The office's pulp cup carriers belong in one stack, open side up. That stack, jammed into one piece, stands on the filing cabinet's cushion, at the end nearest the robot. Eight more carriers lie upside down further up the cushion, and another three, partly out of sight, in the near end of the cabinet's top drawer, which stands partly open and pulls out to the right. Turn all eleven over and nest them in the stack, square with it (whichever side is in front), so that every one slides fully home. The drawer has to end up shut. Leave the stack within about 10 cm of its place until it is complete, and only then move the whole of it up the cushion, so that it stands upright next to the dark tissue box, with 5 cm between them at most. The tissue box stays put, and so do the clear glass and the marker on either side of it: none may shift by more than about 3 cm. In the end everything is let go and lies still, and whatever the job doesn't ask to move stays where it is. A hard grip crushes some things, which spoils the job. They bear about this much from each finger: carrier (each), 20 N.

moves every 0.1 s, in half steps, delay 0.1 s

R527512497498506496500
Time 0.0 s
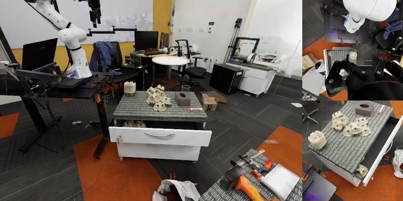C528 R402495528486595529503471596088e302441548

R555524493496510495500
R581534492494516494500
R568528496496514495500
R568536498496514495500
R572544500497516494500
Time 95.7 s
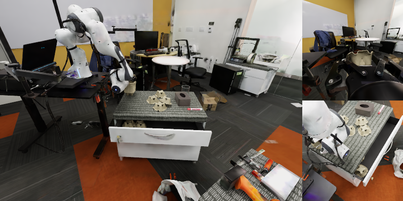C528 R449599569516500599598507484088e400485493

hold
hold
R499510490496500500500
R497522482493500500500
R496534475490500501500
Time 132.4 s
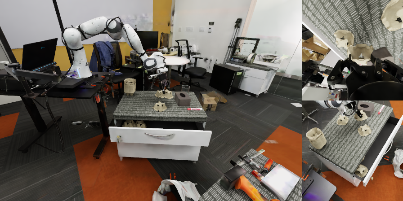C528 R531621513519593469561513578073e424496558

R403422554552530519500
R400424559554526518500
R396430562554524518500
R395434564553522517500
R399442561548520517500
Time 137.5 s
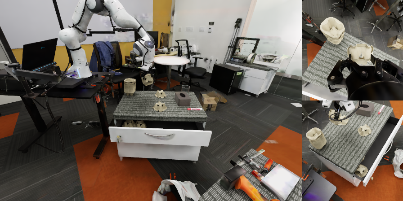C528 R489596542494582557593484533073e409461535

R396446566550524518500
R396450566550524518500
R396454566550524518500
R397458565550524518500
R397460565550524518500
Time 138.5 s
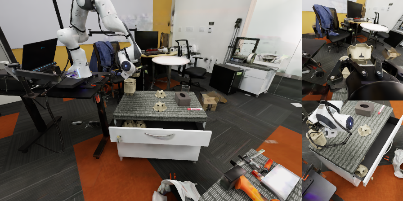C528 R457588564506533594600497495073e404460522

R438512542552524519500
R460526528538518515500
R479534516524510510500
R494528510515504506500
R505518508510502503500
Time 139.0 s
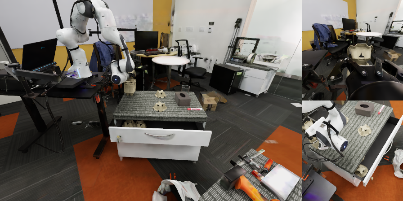C528 R448595568514515598599507485073e407469515

R508508507506500501500
R504502505506500501500
R501498503
R501496503
R498494503506500501516
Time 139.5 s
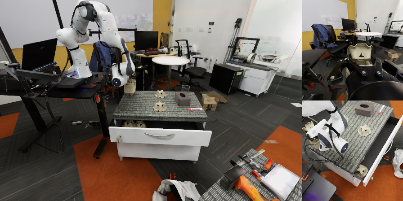C528 R449598569514514598599507484073e409472514

R498492503506500501516
R498492503506500501513
R498490503506500501505
R499490502e502500504
R499492502e501500505
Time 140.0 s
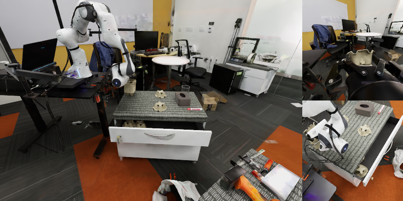C528 R449597569515512598599507484088e409473514

R500496500
hold
hold
hold
hold
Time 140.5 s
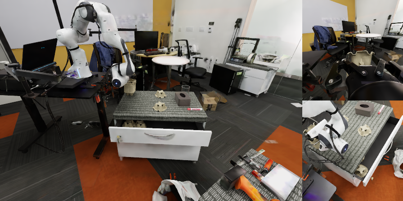C528 R449597569515511598599507484088e409474514

R496518491
R495534481
R494548471
R493556465
R491546472
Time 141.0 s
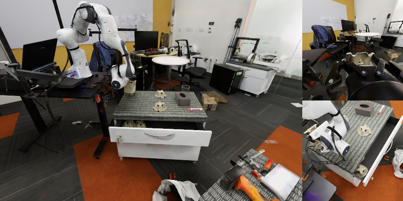C528 R449602565516512598598508483088e410477513

R490532478
R489516480499494497500
R487506474500494496500
R486500461500494496500
R483496450500494496500
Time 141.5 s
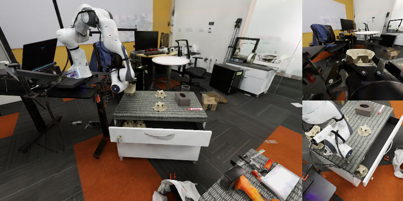C528 R449606561516513598598509483088e411482511

R482496436502494497500
R483494427
R489486424
R498480429
R500480444
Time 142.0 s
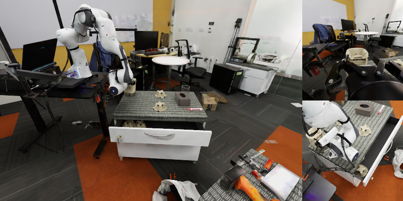C528 R449605549517512598598507483088e410482507

R513464447
R523448446499494502500
R517454459499494502500
R507464472498494503500
R495478485498494503500
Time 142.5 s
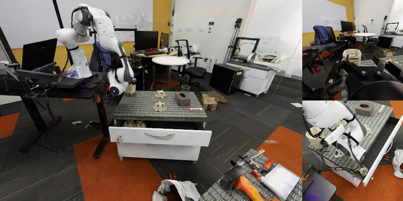C528 R454599540516511598598507483088e408481505

R487486495
R484490495
R484490495
R489490496
R495490497
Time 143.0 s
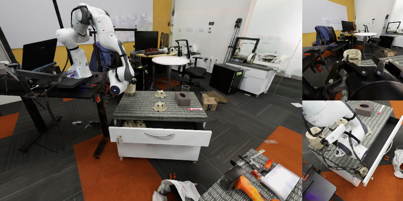C528 R453598539514512598599508485088e407480505

R497492501
R498494503
R499498506
R497500505
R498502503
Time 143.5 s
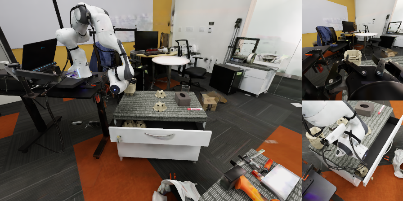C528 R452597539514512598599508486088e407479505

hold
hold
hold
hold
hold
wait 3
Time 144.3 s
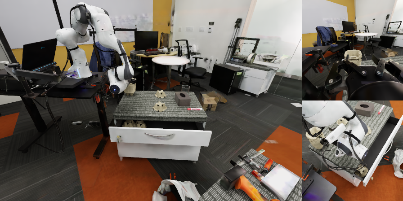C528 R452597539514512598599508485088e406479505

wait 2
R518504490486496492500
R535506479470490487500
R549506471460484481500
R555506470454478480500
R557510471451474481500
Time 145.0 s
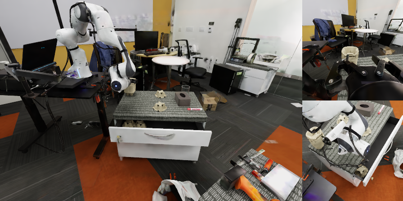C528 R458598535512527596599499488088e406475508

R553516469451474481500
R550522467451474481500
R549526464451474481500
R548528461451476481500
R550528462451476481500
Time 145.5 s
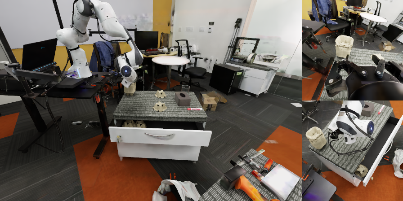C528 R469601529505555583599486503088e407468517

R550528462451474481500
R549528464451474481500
R551528465451474481500
R551528465453474482500
R549530464453474482500
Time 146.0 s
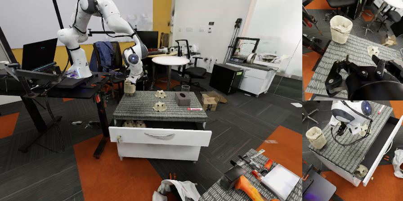C528 R479606523505578562595477521088e409465525

R549530464452474483500
R549530464452474483500
R548532466452474483500
R548534466452474483500
R545540464451474485500
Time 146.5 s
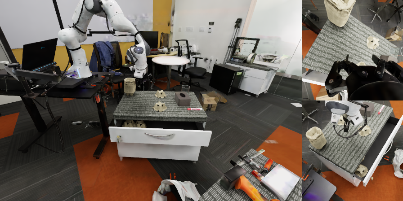C528 R490609516510593536589475539088e411465533

R545544464451474485500
R545548464450474487500
R545550464450474487500
R546552462450474487500
R548552461450474487500
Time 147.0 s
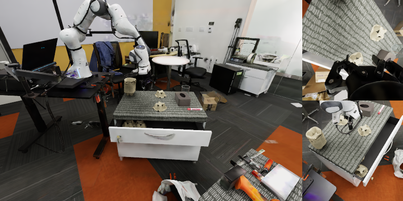C528 R499613509519598508580480556088e415469541

R551552460448474486500
R541544471463478492500
R541544473465480493500
R544540473467480492500
R544538473467480492500
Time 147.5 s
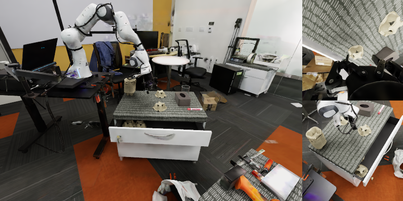C528 R505618505528595486573488567088e419476548

R535534479474484496500
R531536483476486497500
R530532485479486497500
R531532486479486497500
R529534487480486498500
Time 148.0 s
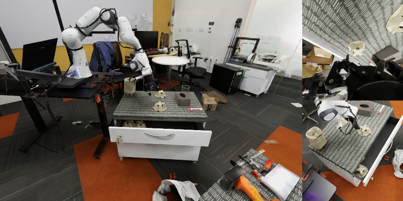C528 R508621502533591476570493572088e421482552

R529534487480486498500
R529534487480486498500
R525530489482488499500
R523526493486488501500
R519522495489490503500
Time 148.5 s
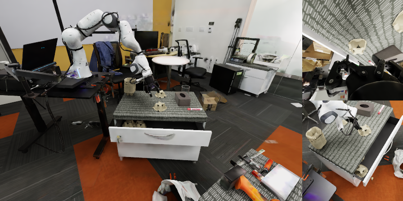C528 R510623500537588470567497574088e423487554

R517518498492492502500
R515516497494492503500
R514518499494492503500
R512518500496494502500
R506516501
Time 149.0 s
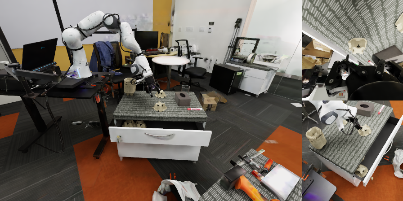C528 R512624500537587468565500576088e424490555

R504510500
hold
hold
R499496502
R496496502
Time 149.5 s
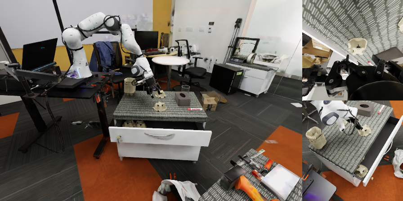C528 R513626499537587468564501577088e424492556

R495498504
R496496502
R496496502
R496496502
R496496502
R496496502
R496496502
R495498501
R495498501
R495500501
R495500501
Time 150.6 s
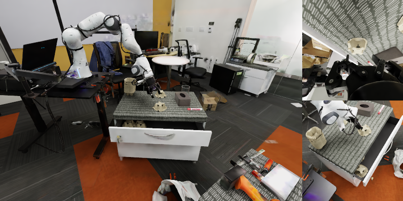C528 R513625499537587468564500576088e424492556

R496500502
hold
hold
hold
hold
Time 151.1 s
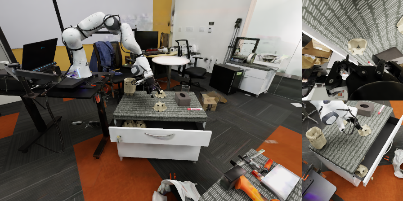C528 R512625500537588469564500576088e424492555

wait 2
R502520497
R505540496498500499500
R509558493497500498500
R514572488495498497500
R523560485494498494500
R530558481492500493500
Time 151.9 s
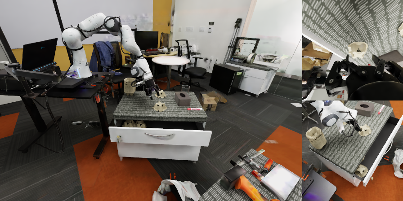C528 R510632501535588469564501576088e425495555

R534552478493500491500
R537548480493500491500
R533540480493500491500
R532536482493500491500
R530532481493502491500
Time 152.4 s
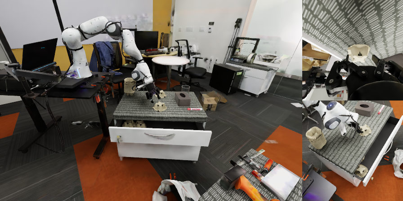C528 R512638499536588469564501577088e426502554

R529532482495502492500
R526528483495502492500
R526528483495502492500
R526528483495502492500
R524524484495502492500
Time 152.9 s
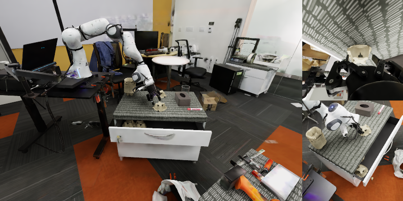C528 R514641498537587468564501577088e426506553

R523524485494502494500
R522522487494502494500
R520518489494502494500
R518516492496502495500
R516514493496502495500
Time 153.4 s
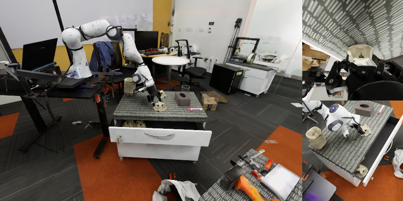C528 R515642497538587468564501577088e426509553

R515514495496502495500
R515514495496502495500
R512514495
R508510498
R505506499
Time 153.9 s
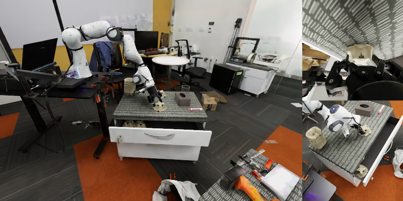C528 R517644496539586466564501577088e426512553

hold
R501496498
R501494498
R498496499
R497496501
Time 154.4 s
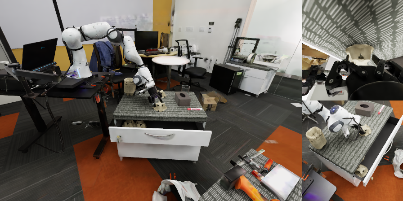C528 R517644496539585465564501577088e426513554

R496498502
R496498502
R496498502
R496498502
R496498502
R496498502
R496498502
R496498502
R496498502
R496498502
R496498502
R496498502
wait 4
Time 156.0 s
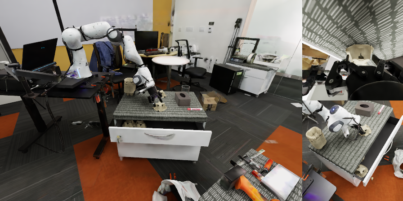C528 R517644496539585466564501577088e426513554

hold
hold
hold
R501500498500500500483
R501500498500500500483
R504496498500500500486
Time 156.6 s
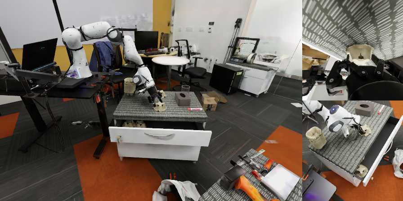C528 R517644496539585466565501576076e426513554

R506492497500500500495
R500488496
R499482497
R497470498
R494460499
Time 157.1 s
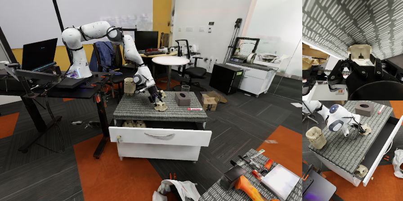C528 R518641496540585466565500576072e426510554

R492448502514504508500
R490438506529508515500
R480420514542512520500
R474400520550514522500
R461390531552514522500
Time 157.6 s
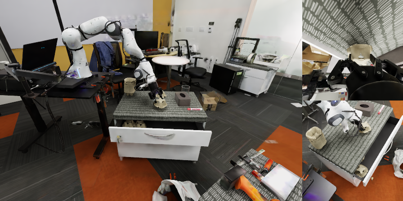C528 R517631497532592476570494571072e425497551

R451390543555514521500
R440400555555514521500
R431408562552516522500
R426418563552516522500
R424424566551518521500
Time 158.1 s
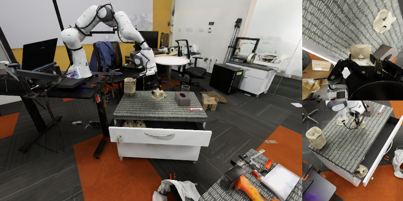C528 R509613506519598506578482560072e418475544

R424430566551520521500
R422434565551522521500
R445454542535518516500
R466472519520512509500
R483488502509508505500
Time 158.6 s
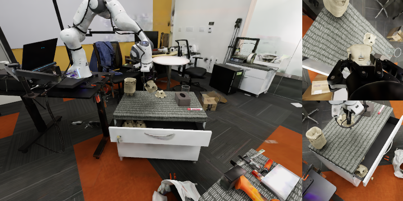C528 R498602518510595531584475548072e412464541

R492498498504506505500
R497500494502506504500
R499500490502506504500
R500500488501506503500
R502500489
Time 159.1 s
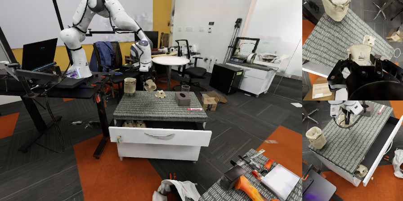C528 R496602518510594532586476545072e411463540

R502498492
R504498498
R504498500
R504498500
hold
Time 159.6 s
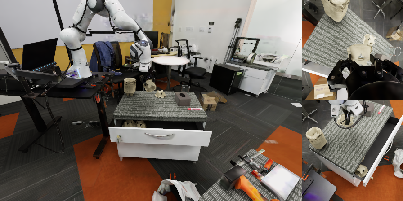C528 R497602518510594532587476544072e411463539

hold
hold
hold
hold
hold
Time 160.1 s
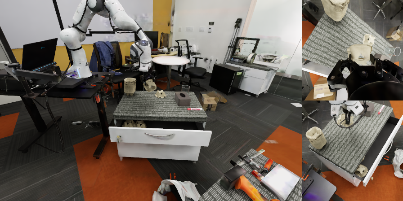C528 R497602517510594532586476544072e411463539

R480490518513504505500
R461476539526508511500
R462472538527510509500
R454462547533514510500
R445458558538516511500
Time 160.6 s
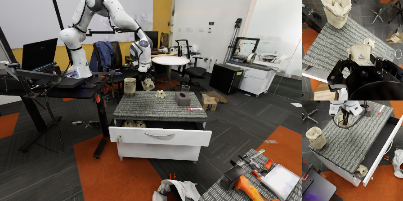C528 R492599522504591542589478539072e409461538

R451464555533516508500
R448464560534516509500
R444462567538518511500
R451468559533516508500
R448468560534518509500
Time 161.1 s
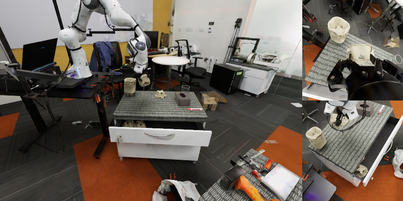C528 R482594532500580560594479528072e406458534

R445468565538520511500
R453472556533518508500
R451474559534520509500
R447472566538522511500
R455476557533520508500
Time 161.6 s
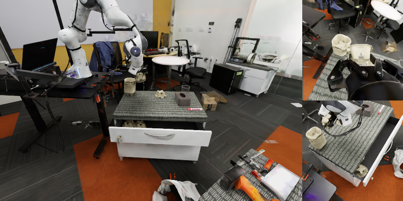C528 R472590543499565576597482516072e404456532

R451478559533520510500
R449476563536522510500
R459478555530520508500
R455482557532520509500
R452482562536522510500
